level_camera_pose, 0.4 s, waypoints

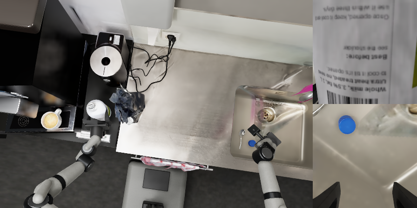R 545 1249 8, 29 95 7, 71 -26 65, 51. L -275 1158 163, -3 22 97, -100 1 -3, 73. Camera 1465, 0 99 16, 100 0 0
R636812252529595507571474565051 L431790291497522597400501497073

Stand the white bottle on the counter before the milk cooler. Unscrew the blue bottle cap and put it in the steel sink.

R636812252529595506571474565052 L429793291496523597400500496058
